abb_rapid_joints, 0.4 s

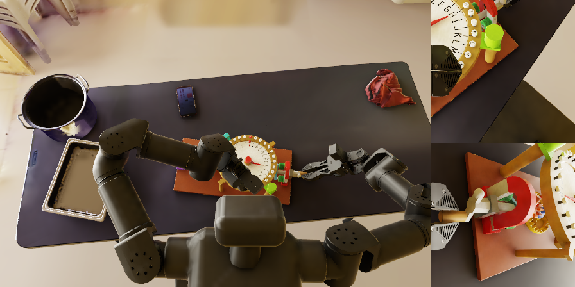R joints -55 -71 96 -77 -48 -15 59, 368 -298 27, -4 72 -69, 97 -13 -20, 17. L joints -105 30 -111 -132 33 42 -42, 278 -38 172, -2 -29 -96, -67 72 -21, 0. Camera -47 52 1351, 39 2 -92, 1 -100 -2
T_ROB_R: MoveAbsJ [-54.6,-71.5,95.7,-76.8,-48.2,-14.6,59.0], vmax, fine, tool0;
T_ROB_R: g_MoveTo 17.1;
T_ROB_L: MoveAbsJ [-105.0,29.9,-110.9,-131.5,33.0,41.8,-42.1], vmax, fine, tool0;
T_ROB_L: g_MoveTo 0.0;

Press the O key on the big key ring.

T_ROB_R: MoveAbsJ [-54.0,-75.7,96.6,-83.2,-47.1,-14.1,57.2], vmax, fine, tool0;
T_ROB_R: g_MoveTo 13.3;
